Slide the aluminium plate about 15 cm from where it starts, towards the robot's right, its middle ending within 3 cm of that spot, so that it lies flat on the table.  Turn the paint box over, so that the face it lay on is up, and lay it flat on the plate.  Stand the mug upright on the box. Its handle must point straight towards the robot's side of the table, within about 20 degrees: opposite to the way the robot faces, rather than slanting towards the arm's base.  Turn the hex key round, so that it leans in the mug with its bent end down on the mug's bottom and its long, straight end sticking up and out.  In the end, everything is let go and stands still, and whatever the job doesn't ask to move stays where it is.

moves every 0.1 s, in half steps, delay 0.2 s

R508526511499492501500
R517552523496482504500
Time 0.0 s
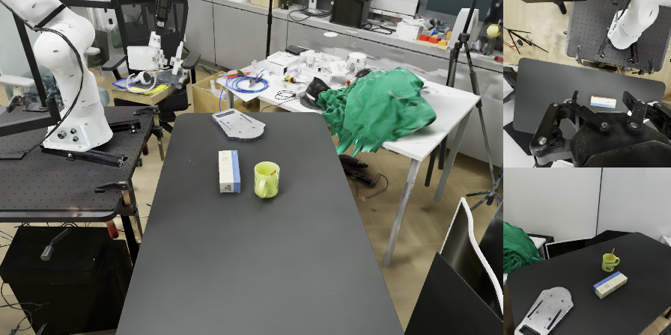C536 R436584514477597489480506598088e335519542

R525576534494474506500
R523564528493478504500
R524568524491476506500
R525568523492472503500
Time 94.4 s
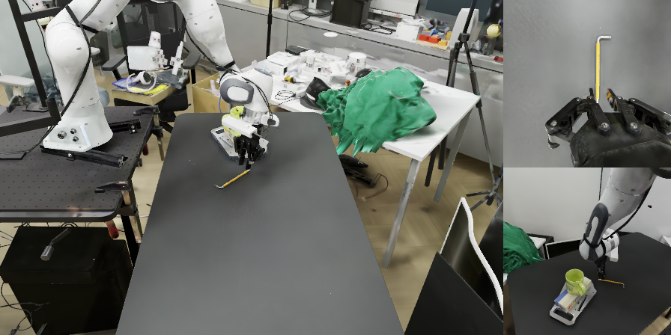C536 R492716547482596479425500567031e429562570

R508540500
R508530503504500496500
R508522506506500494500
R507522507504500496500
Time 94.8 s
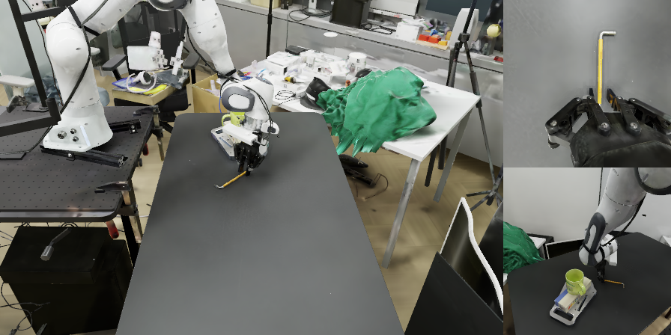C536 R491721546481596478425500566031e431567570

R507522507504500496469
R507520507504500496469
R506522506504500496471
R501522507504500496481
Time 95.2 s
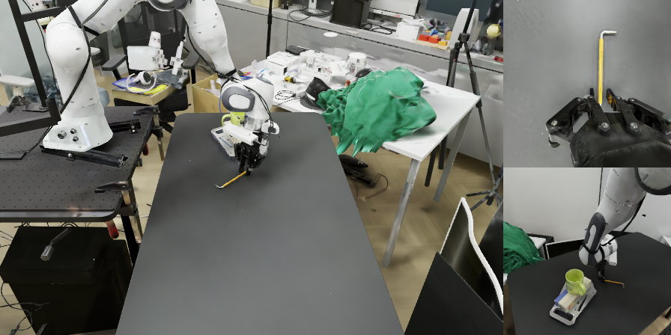C536 R492721546481596478425500566019e431567570

R497522508504500496491
R497522508506500497493
R496522510506500497493
R496522510506500497493
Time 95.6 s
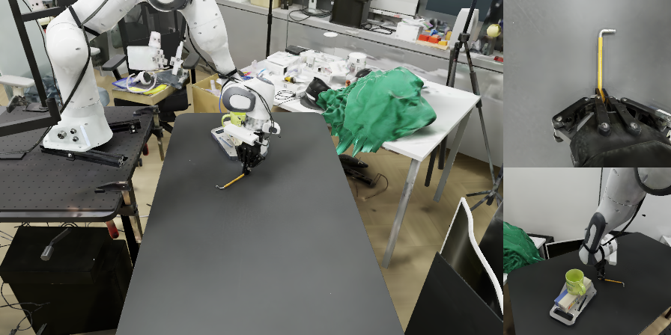C536 R493721546482596478425501567007e431566569

R496522510
R496522510
R496522510
R496522510
R491504508
R486486506
R484442521511488492493
R481398535518478487493
R480360551528466483493
R474334559533460482493
R472364542527468487493
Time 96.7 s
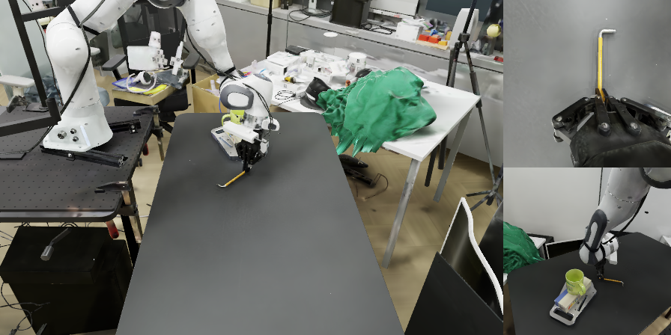C536 R494715550487597482421501561007e428560568

R466370539527466487493
R466376539530462487493
R467374549534458486493
R470366552535456485493
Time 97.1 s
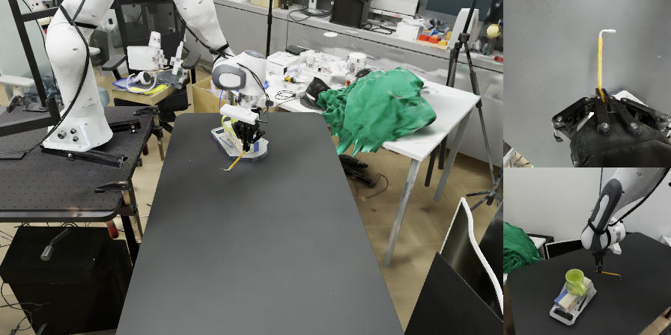C536 R493698557494600494412498548007e419545561

R470362555537456483493
R469364556538456485493
R463376562537454489493
R462386563537454492493
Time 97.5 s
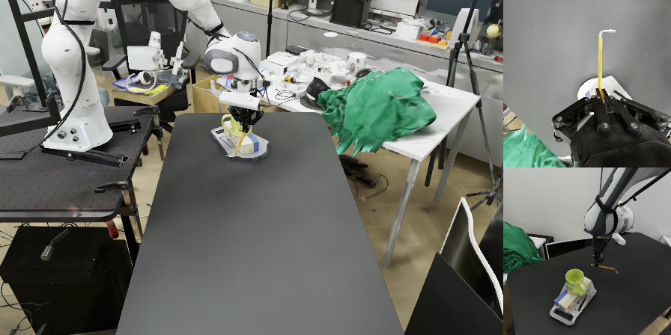C536 R493681566501599511404498529007e411534553

R463400568537454495493
R463412571538454496493
R467424575540454497493
R473432578540454500493
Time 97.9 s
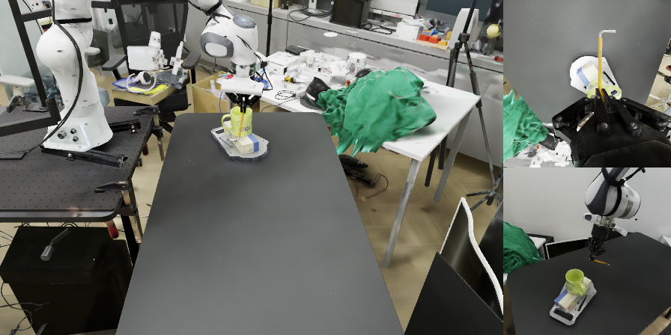C536 R489667576498596528400496507007e403528548

R480440582540456500493
R484446586541456502493
R487452589541456502493
R490458589542456503493
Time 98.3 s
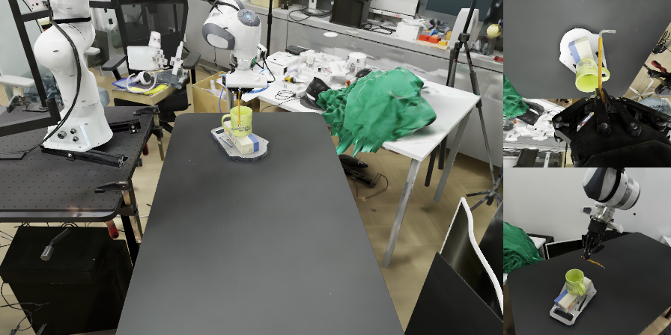C536 R485659588488589543401494485007e401527547

R497472565533468502493
R501476561530472502493
R501476558530474502493
R500472559530474502493
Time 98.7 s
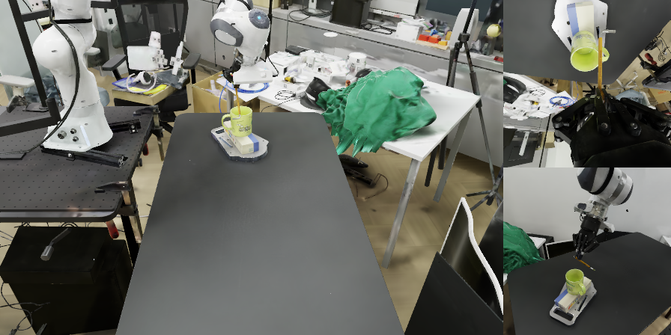C536 R483655598476582552406494467007e404529546

R503476545525480500493
R503478540524482499493
R501478535521484499493
R501478535521486499493
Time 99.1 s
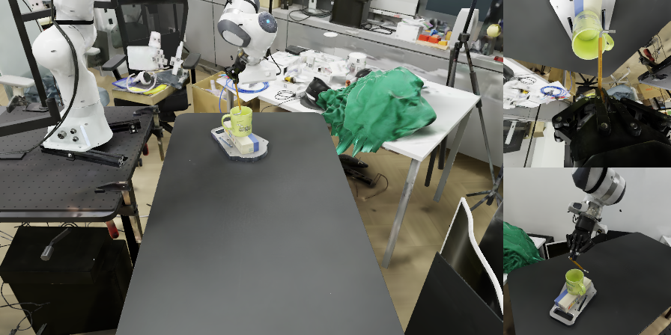C536 R482653605468576556410495456007e408532546

R500478534520488500493
R501478533520488500493
R500480531518488499493
R501480530518488499493
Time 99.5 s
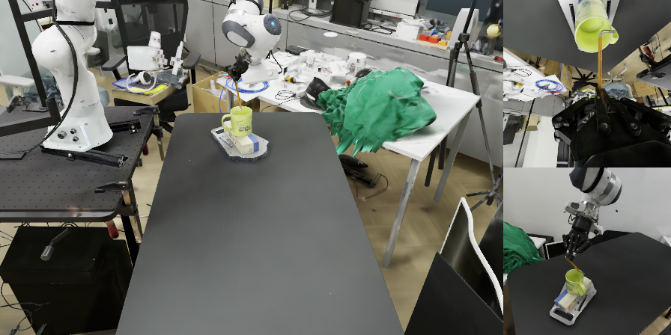C536 R481652608464573558413496451007e411533546

R501480527518490499493
R501482521516492499493
R503482517514494497493
R503484514513496496493
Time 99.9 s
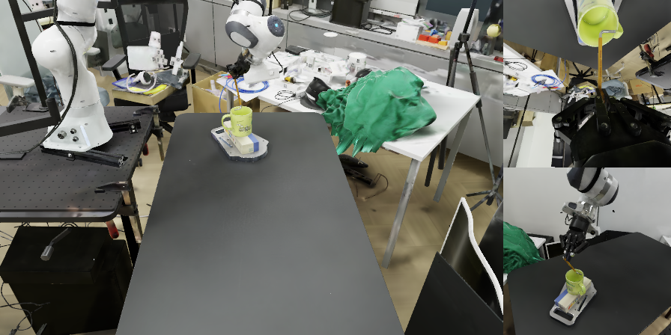C536 R481651610461570559415497447007e412535546

R501484513511498497493
R500484511510498496493
R500484511510498496493
R500486508508498497493
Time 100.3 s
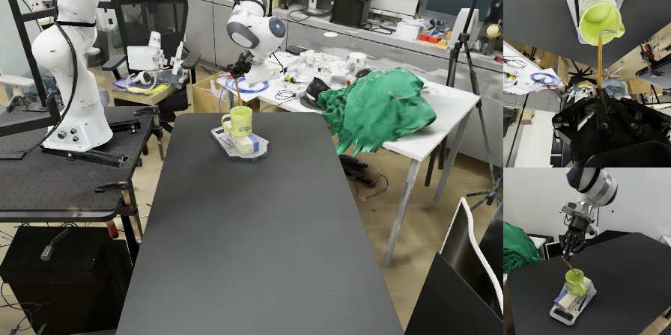C536 R482651611461570560415498447007e413535546

R499488504
R499492501
R499496499
hold
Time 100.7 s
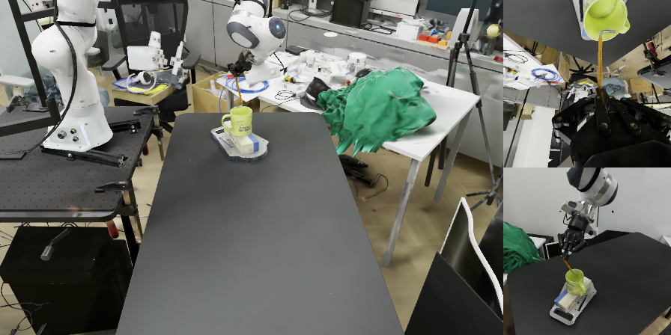C536 R482649612461568562416501446007e413535545

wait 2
R499528496
R500558494
R500564494
R503586492
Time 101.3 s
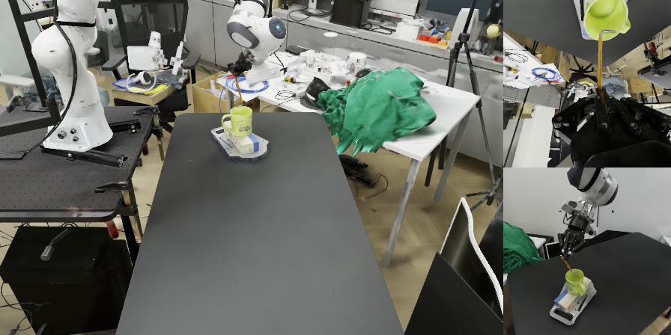C536 R481651612460567563416501446007e414537545

R507596490496502496493
R510588490496502496493
R510580490494502497493
R511572489494500497493
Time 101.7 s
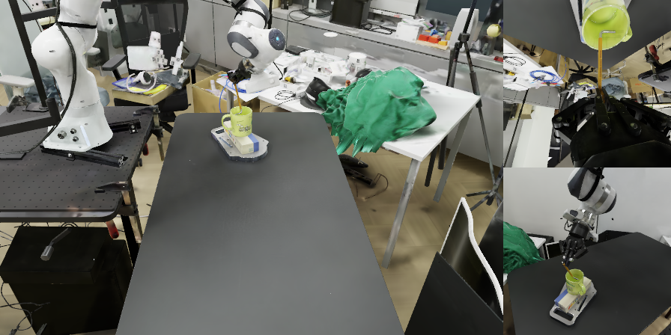C536 R481660611461567563416501446007e417540545

R514564489496500496493
R516554490496500496493
R516548490496500496493
R516544490494500497493
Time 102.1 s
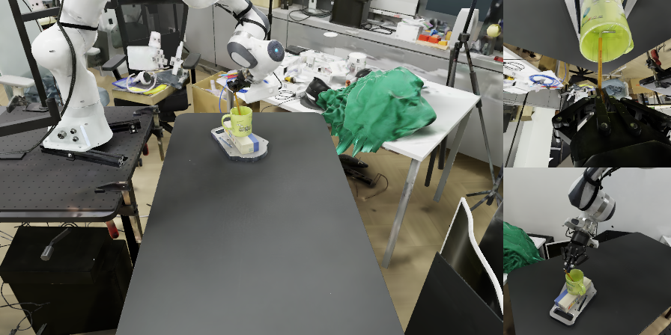C536 R481667611461567563416501446007e421543544

R516542490493498496493
R516544490493498496493
R514544489494498494493
R514546489493498496493
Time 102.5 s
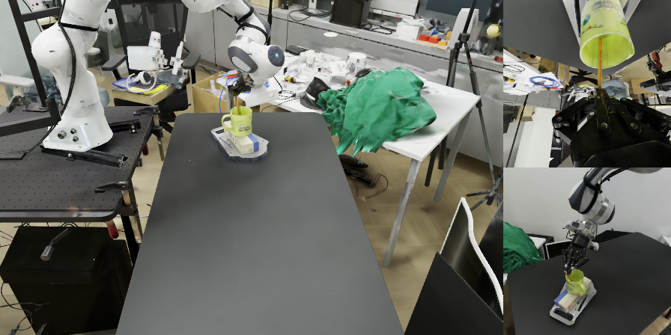C536 R482670610461566564415501447007e422545544

R513542487493498496493
R513536490493498496493
R511530492493498496493
R511526492493498496493
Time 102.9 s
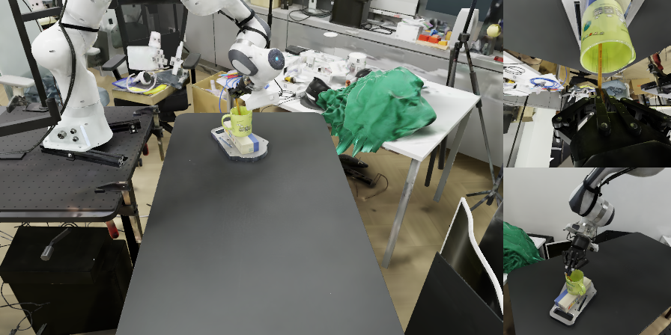C536 R482672610461566564415501447007e423546544

R510526490493498496493
R509526492493498496493
R507522493494498497493
R504516496
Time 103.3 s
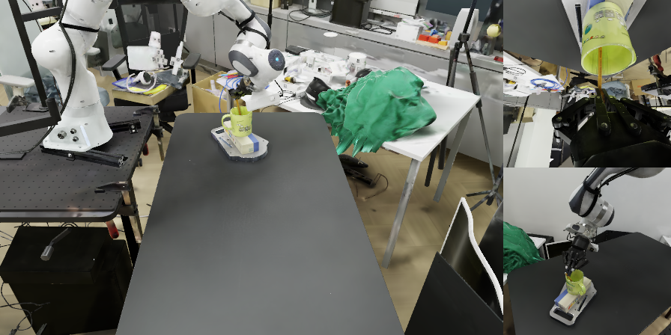C536 R483674609462568563415502447007e424547544

R503510500
R501504501
hold
hold
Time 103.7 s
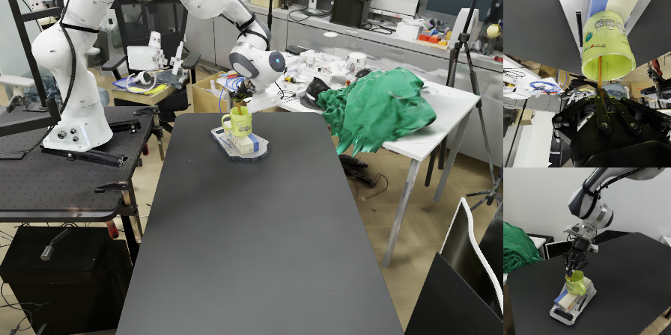C536 R483675609462569562416502446007e424548544

R499500499500500500520
R499500499500500500520
R499500499500500500519
R499498499500500500510
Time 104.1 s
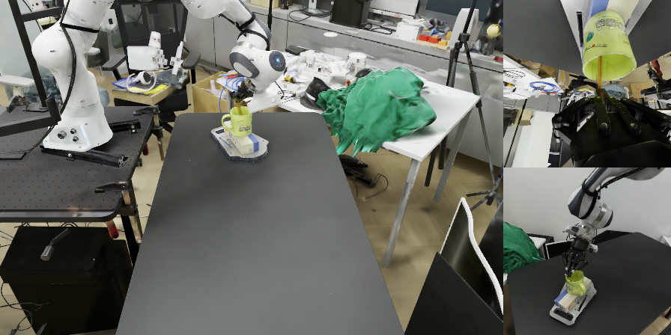C536 R484676609462569562416502446016e425548544

hold
hold
hold
hold
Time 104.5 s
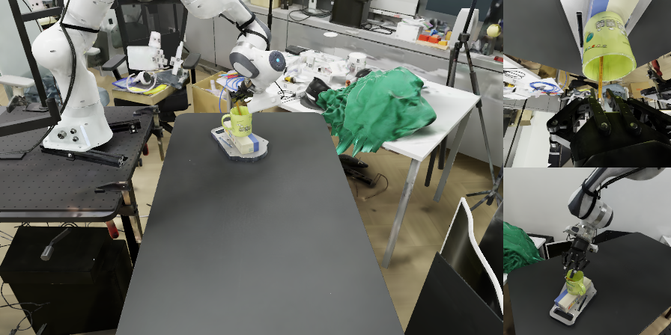C536 R484676608462569561416502446027e424547544

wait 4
R509480483
R519462468
R527436456501500501510
R527412451500500503510
R521388456501500504534
R513374465500500506525
R507366473500500506540
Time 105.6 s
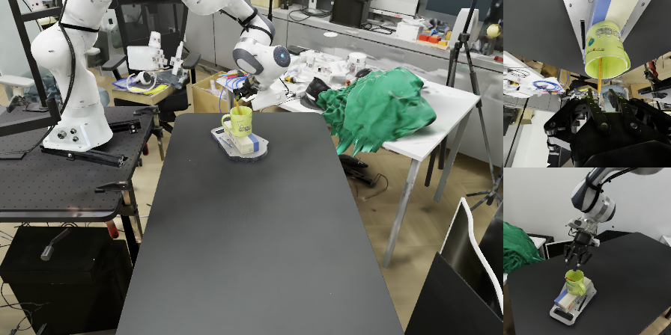C536 R489667602463570562416504446038e422545542

R503366477497500506540
R497402486497500506531
R492440491500500506522
R489474497500500506513
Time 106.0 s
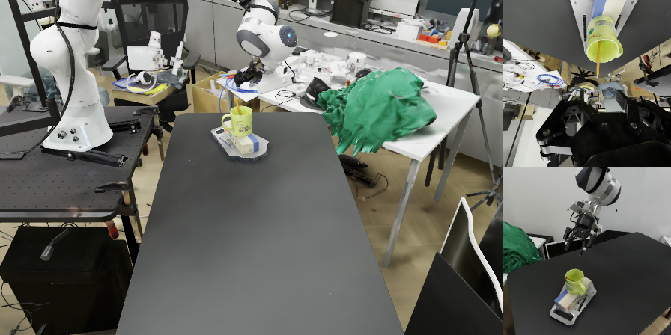C536 R492649598463570561416504446075e417539541

R487492499501502507500
R487496499500502508500
R487496499500502508500
R490496499
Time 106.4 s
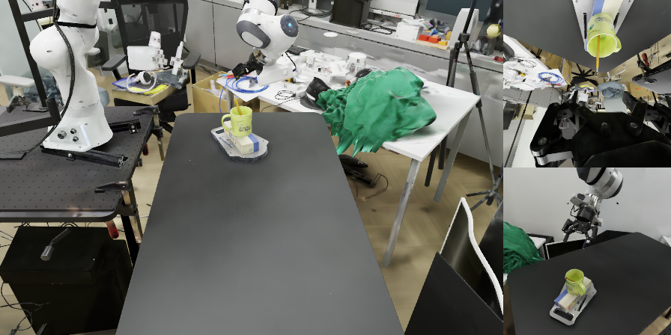C536 R492646598463570561416503446088e415537541

R494498500
hold
hold
hold
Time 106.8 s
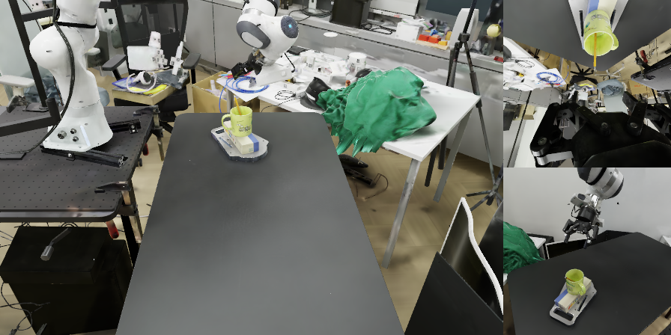C536 R490646598462569561416501446088e415537541

hold
hold
hold
hold
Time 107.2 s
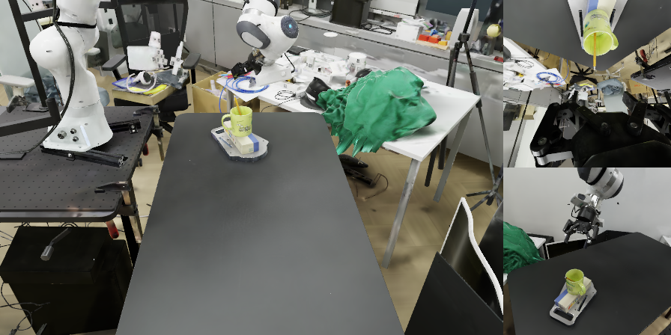C536 R490646598461569561416501446088e415537541

hold
hold
hold
hold
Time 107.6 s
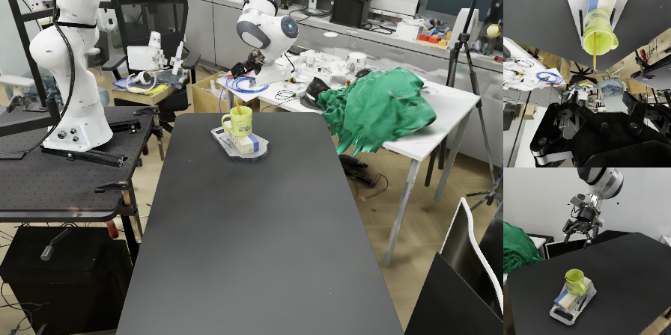C536 R490646598461569562416501446088e415537541

hold
hold
hold
hold
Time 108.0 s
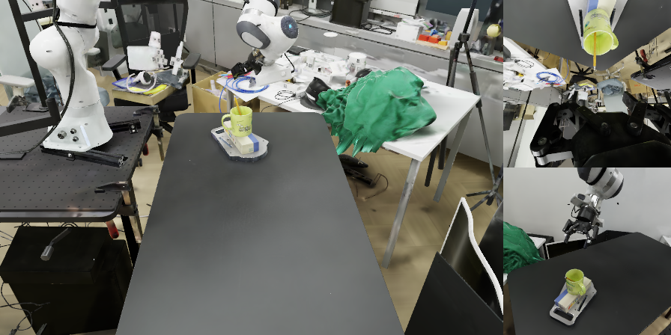C536 R490646598461569562416501446088e415537541

done
